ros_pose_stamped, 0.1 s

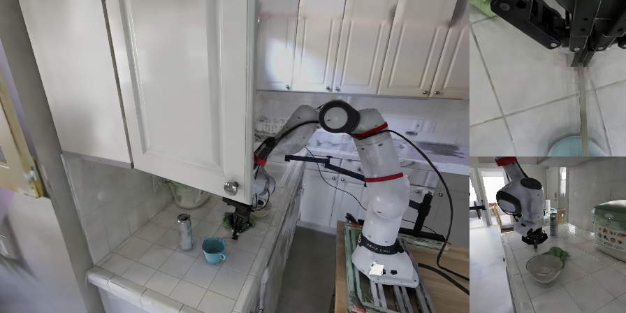R 559 53 216, 15 44 -88, -94 34 0, 4. Camera 258 868 956, 32 -87 -37, -94 -35 0
pose: {position: {x: 0.5591, y: 0.0526, z: 0.2165}, orientation: {x: -0.559, y: 0.793, z: 0.141, w: 0.197}}
gripper: {position: 0.0044}

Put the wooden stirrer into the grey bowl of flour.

pose: {position: {x: 0.5578, y: 0.0523, z: 0.2218}, orientation: {x: -0.559, y: 0.793, z: 0.141, w: 0.197}}
gripper: {position: 0.0000}
